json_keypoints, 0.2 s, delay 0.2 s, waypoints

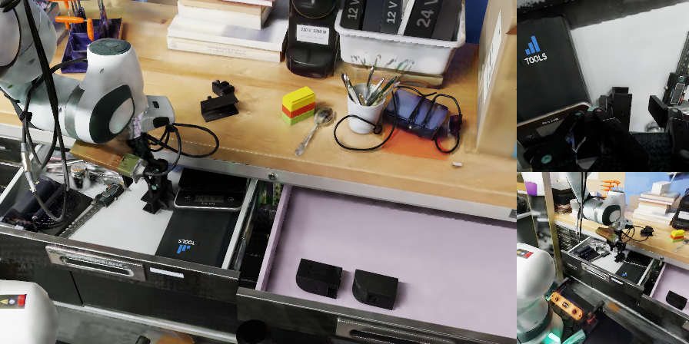R 526 45 285, 0 -1 -100, 15 99 -1, 53. Camera -219 -437 1197, 67 21 -71, 30 -96 0
{"arm": {"points": [525.6, 46.4, 405.3, 520.1, 9.4, 285.6, 531.2, 81.6, 285.1]}}

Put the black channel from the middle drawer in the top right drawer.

{"arm": {"points": [525.8, 45.4, 355.3, 520.7, 8.7, 235.3, 530.7, 82.3, 235.3]}}
